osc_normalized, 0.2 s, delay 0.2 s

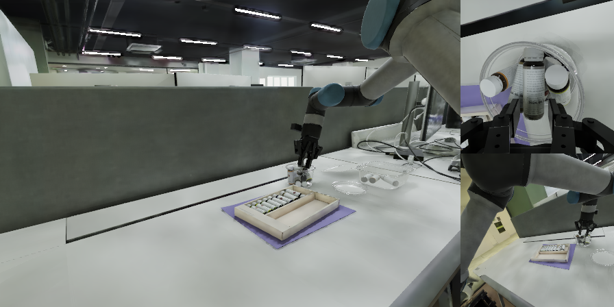R 714 -248 88, -6 34 -94, -21 -92 -32, 30. Camera 126 509 346, 81 -55 -22, -57 -82 -3

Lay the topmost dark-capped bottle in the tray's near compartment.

[-0.002, 0.002, -0.010, 0.000, 0.000, 0.000, 0.29]
